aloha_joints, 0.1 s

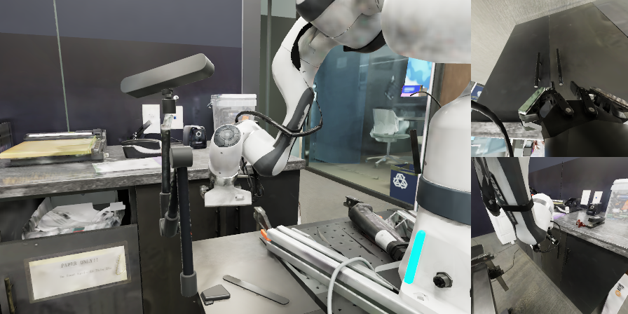R joints -13 62 26 -96 -129 149 124, 697 139 -113, 64 -11 -76, 16 99 0, 46. Camera -247 384 246, 93 -30 -20, -30 -95 0
[-0.222, 1.085, 0.458, -1.668, -2.257, 2.605, 2.160, 0.51]

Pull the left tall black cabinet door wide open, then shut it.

[-0.217, 1.140, 0.454, -1.605, -2.254, 2.619, 2.130, 0.52]
